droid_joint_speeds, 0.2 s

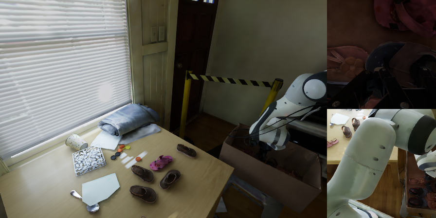R joints -13 62 -9 -109 41 167 93, 467 -244 -69, -1 2 -100, 50 -86 -2, 35. Camera 176 702 754, 73 -45 -52, -51 -86 3

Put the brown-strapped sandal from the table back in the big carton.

[-0.01, 0.06, 0.01, 0.05, 0.00, 0.01, -0.01, 1.00]
